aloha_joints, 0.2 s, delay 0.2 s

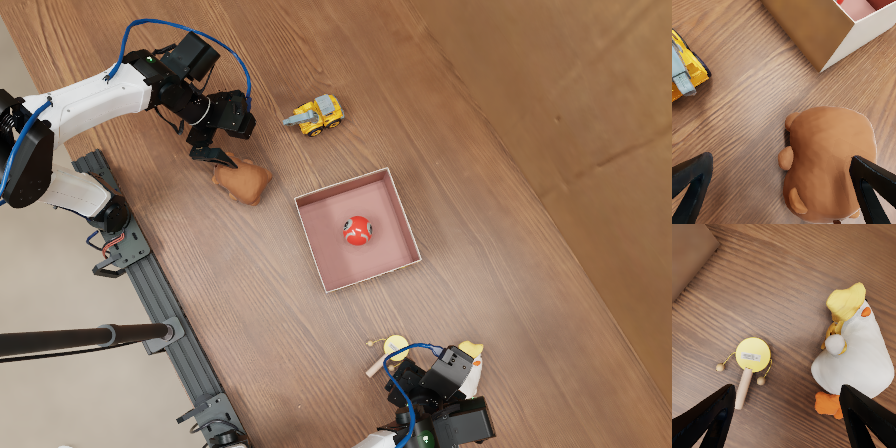R joints -14 97 74 -51 -17 -40, 371 -295 133, 33 22 -92, 49 -87 -3, 68. L joints 20 85 47 -41 40 61, 288 240 98, 35 -56 -75, -73 -66 15, 91. Camera 282 -126 1129, 8 14 -99, 87 -49 1
[0.347, 1.491, 0.828, -0.715, 0.690, 1.069, 0.98, -0.247, 1.696, 1.290, -0.886, -0.297, -0.706, 0.74]

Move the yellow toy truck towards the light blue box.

[0.216, 1.529, 0.950, -0.608, 0.480, 0.664, 1.00, -0.390, 1.721, 1.292, -0.806, -0.367, -0.613, 0.74]
